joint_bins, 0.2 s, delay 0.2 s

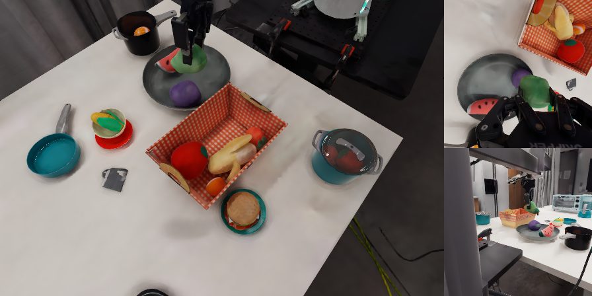R joints -30 10 11 -143 33 166 27, 495 -176 163, 29 7 -95, 93 21 30, 51. Camera 811 119 550, -37 -26 -89, -56 83 0

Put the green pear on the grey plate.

119 140 134 129 150 136 100 30
